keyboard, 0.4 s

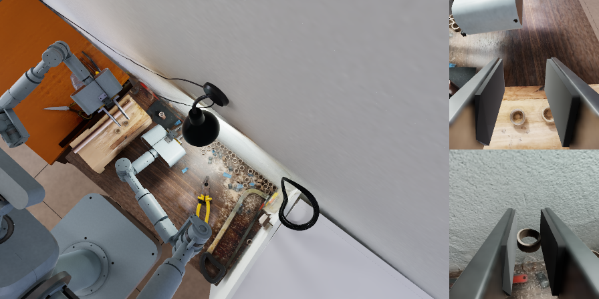R -118 1280 371, 69 27 67, 70 0 -71, 19. L -361 1209 372, 49 66 -57, -71 -8 -70, 33. Camera 1382, 2 98 21, 100 -2 0

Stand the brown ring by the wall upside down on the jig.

R> a10 r10 s7 i4 q1 j2 x6 L> d2 r1 s1 k2 q2 j2
